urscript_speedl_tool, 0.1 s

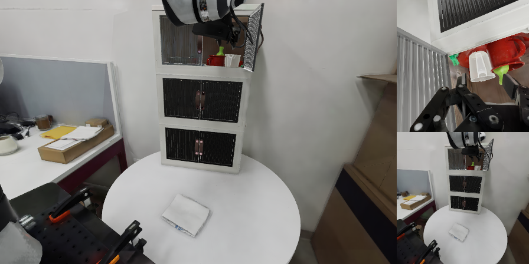R 117 -45 831, 33 61 72, -83 -17 52, 60. Camera 624, 1 40 92, 100 -3 0

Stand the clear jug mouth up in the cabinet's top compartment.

speedl(in_tool([0.008, -0.001, -0.036, 0.00, 0.00, 0.00]), a=5)
rq_move(64)
